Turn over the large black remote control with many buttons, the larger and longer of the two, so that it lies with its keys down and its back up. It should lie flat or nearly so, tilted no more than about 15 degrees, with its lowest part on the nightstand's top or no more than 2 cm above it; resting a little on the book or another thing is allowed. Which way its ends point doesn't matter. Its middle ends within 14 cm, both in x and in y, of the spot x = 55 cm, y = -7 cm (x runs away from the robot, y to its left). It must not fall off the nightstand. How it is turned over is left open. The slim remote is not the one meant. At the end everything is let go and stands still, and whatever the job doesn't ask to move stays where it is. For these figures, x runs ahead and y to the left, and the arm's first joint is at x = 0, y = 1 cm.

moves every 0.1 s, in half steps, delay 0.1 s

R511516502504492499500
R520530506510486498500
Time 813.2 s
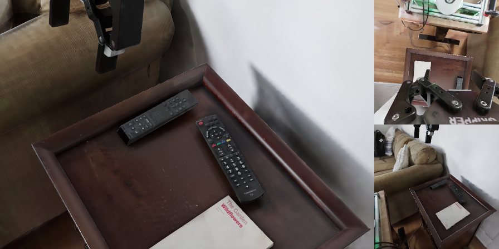C551 R471588345477596484435497576088e388506291

R537554508513476495500
R547572510517468494500
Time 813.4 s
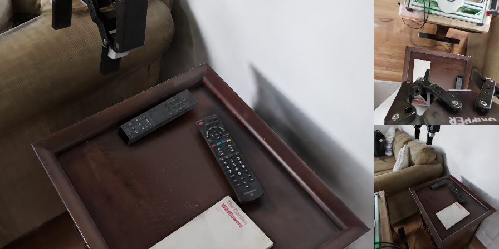C551 R473590346479597485433496574088e388506291

R543564509515472495500
R545568509513470495500
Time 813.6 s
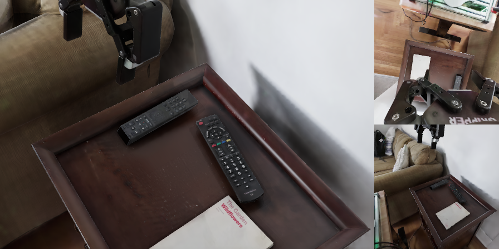C551 R477596347482598488426494568088e390506292

R548570512513466493500
R541558511511470494500
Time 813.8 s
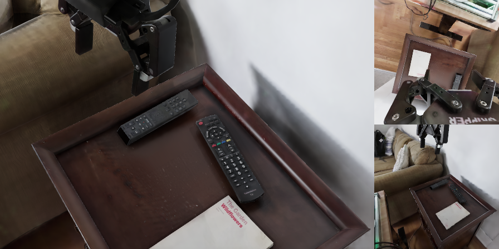C551 R480601347484598490422493562088e392506292

R543564511511468494500
R550568512510466492500
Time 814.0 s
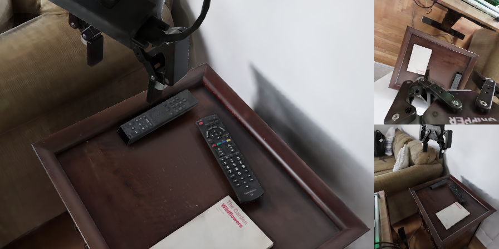C551 R483605348486599492418493556088e394506293

R543558511508470492500
R545564511508468492500
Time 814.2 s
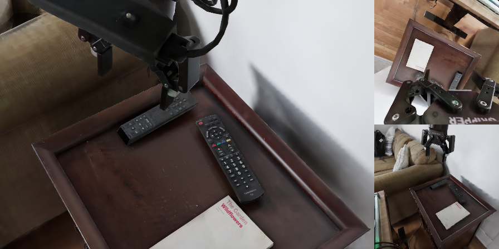C551 R486610349488599494414493550088e396506295

R550570512508466492500
R543558509507470492500
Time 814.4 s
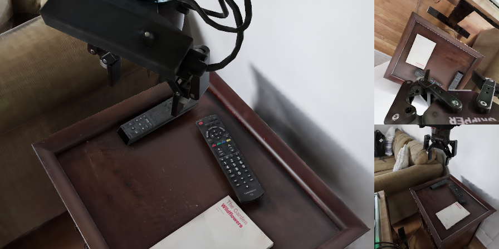C551 R489615350491599495410494543088e398506296

R547566510507468492500
R552570513507466492500
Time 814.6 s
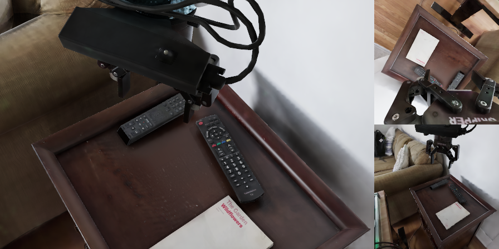C551 R492619350493600496407495537088e401506298

R545558511505470493500
R548566512505470493500
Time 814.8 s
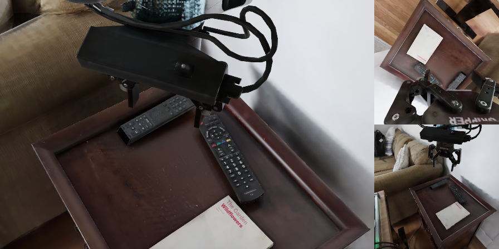C551 R495624351495600497405496530088e404507300

R552570513505466493500
R546558513505470493500
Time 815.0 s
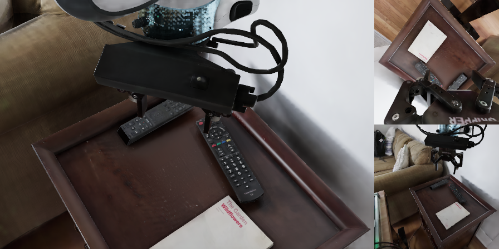C551 R498629352497600498403497523088e408507302

R548566512505470495500
R552570515505466495500
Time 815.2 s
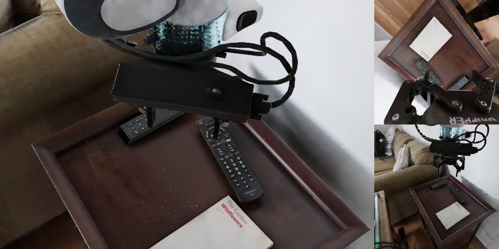C551 R501633352498600498401498516088e411508304

R549558516505472495500
R553564519508470498500
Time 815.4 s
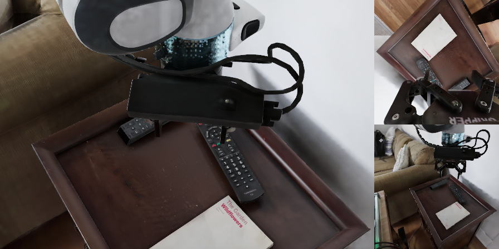C551 R503637352499600499401499510088e414509305

R560568522512468499500
R557556518512472499500
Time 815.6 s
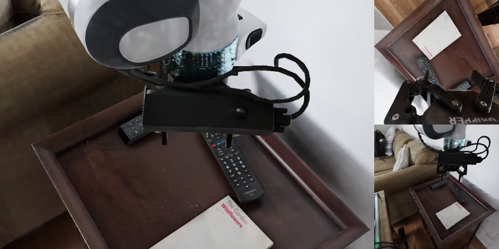C551 R505643354500600501400500501088e419511308

R563564515512470499500
R567570514515468501500
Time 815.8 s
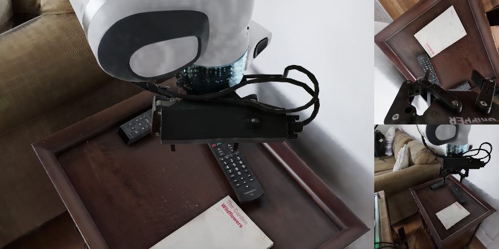C551 R509647355499600504400499495088e423513311

R559560516515472501500
R562566519516470501500
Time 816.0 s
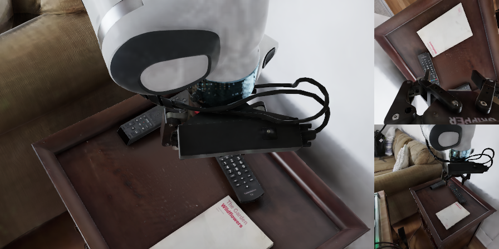C551 R512652355498600507401499487088e427515312

R564572523518466500500
R556560523516470501500
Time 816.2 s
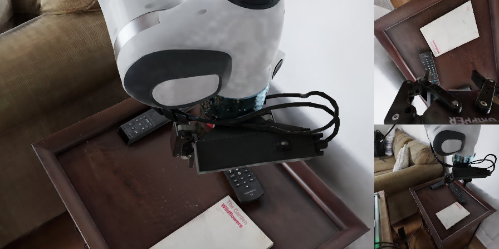C551 R515656356497599510402499480088e432518314

R562566521516470501500
R566572522518466500500
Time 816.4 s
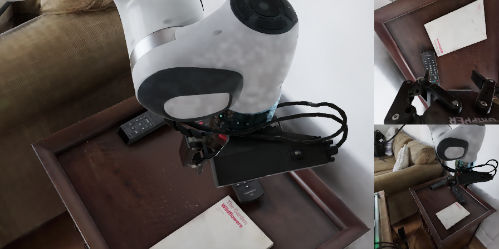C551 R517660356495599513403499474088e436520314

R558560522516472501500
R560562522521482504500
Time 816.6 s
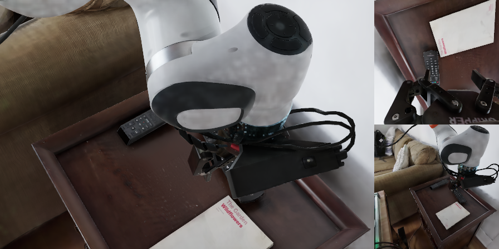C551 R521666357493598516406499465088e442525314

R557558525526490507500
R552554523528494508500
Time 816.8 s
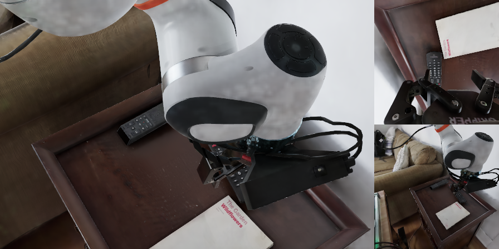C551 R524670358492598520407500463088e447529314

R545544521524494509500
R539536518523496509500
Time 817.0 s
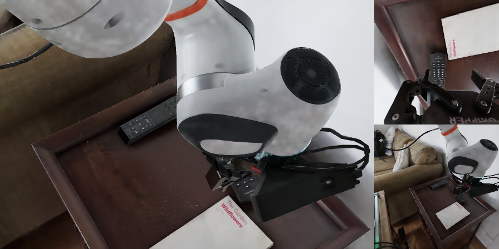C551 R526674358490596526407500463088e451532312

R533528521520496508500
R529522522520496508500
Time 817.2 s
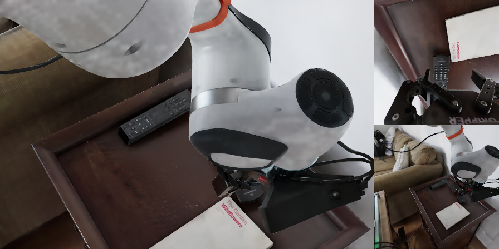C551 R528677359488595529407500462088e454535311

R525518519518496506500
R522516518516496507500
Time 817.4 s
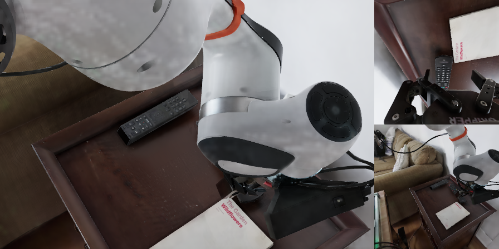C551 R530678359487594532407500462088e456538310

R522514516516496507500
R520512516516496507500
